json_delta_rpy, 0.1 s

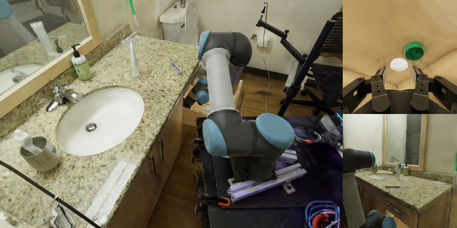R 590 239 -394, -13 50 -86, -97 -26 0, 45. Camera -353 322 618, 67 -1 -74, -1 -100 0

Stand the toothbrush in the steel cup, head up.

{"arm": {"position": {"x": -0.4, "y": -2.8, "z": 5.6}}}
